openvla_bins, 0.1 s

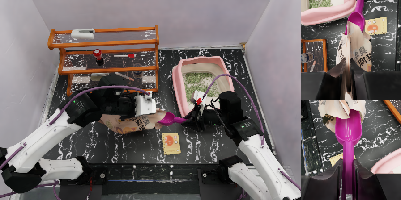R 138 82 810, -88 -3 48, 33 -76 56, 20. L -32 36 728, 75 10 66, 3 98 -19, 7. Camera 934, -1 -51 -86

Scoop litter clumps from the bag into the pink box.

129 128 128 128 129 129 0 128 128 128 128 128 128 0
